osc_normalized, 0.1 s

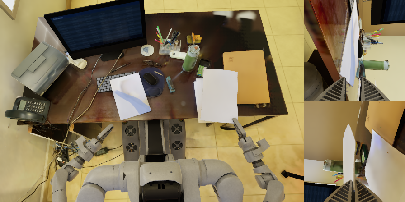R 252 -467 131, 96 24 -15, -11 -18 -98, 2. L 272 268 48, 74 -66 -14, 10 -10 99, 25. Camera 31 22 1200, 33 -1 -95, -6 -100 0

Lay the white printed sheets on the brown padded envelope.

[0.100, -0.179, -0.053, 0.027, 0.010, -0.054, 1.00, 0.000, 0.000, 0.000, 0.000, 0.000, 0.000, 0.58]
